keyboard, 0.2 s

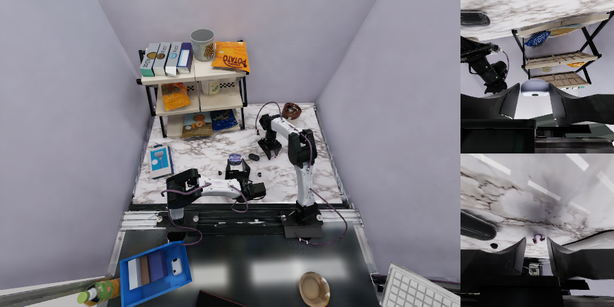R 249 946 529, 8 99 -12, 86 -1 51, 47. L 24 799 403, -18 38 91, -98 -15 -13, 63. Camera 964, 0 87 49, 100 0 0

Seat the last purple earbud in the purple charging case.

L> x41
